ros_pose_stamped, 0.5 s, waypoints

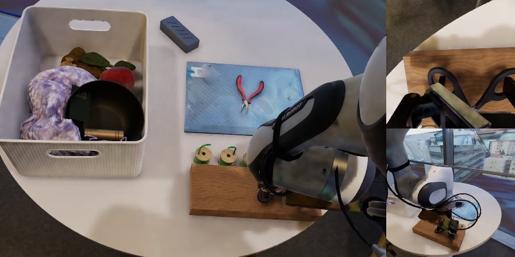R 355 -98 56, -2 1 -100, 3 100 1, 72. Camera -26 190 847, 56 -9 -83, 3 -99 13
pose: {position: {x: 0.3547, y: -0.0984, z: 0.0559}, orientation: {x: -0.014, y: -1.000, z: -0.004, w: 0.009}}
gripper: {position: 0.0718}

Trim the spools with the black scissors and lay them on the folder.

pose: {position: {x: 0.3761, y: -0.1012, z: 0.0458}, orientation: {x: 0.006, y: -1.000, z: 0.000, w: 0.002}}
